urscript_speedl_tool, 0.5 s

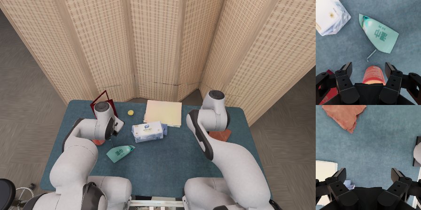R 278 914 459, 2 100 -3, 1 -3 -100, 85. L -264 1003 476, -5 100 6, -43 3 -90, 62. Camera 1219, 2 82 57, 100 -2 0

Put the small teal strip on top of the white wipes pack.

speedl(in_tool([0.000, 0.000, 0.000, 0.00, 0.00, 0.00]), a=5) # right
rq_move(0) # right
speedl(in_tool([-0.029, 0.014, 0.125, 0.03, -0.04, 0.45]), a=5) # left
rq_move(115) # left
